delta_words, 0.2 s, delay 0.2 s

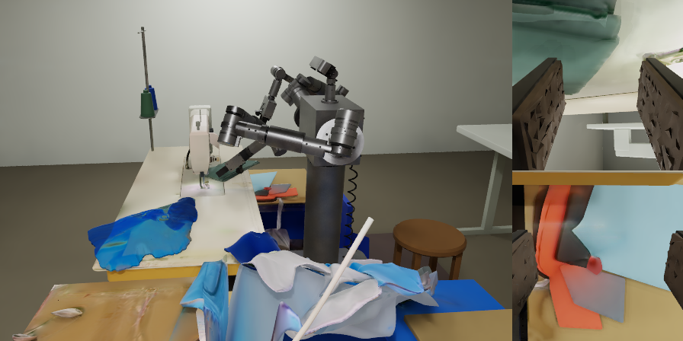R 19 595 2261, -35 94 -4, -11 0 99, 61. L -148 671 1816, -72 64 26, -35 -1 -94, 34. Camera 951, 0 34 94, 100 0 0

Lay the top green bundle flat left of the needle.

R close 1 L left 4 down 2 tipaway 0 open 1
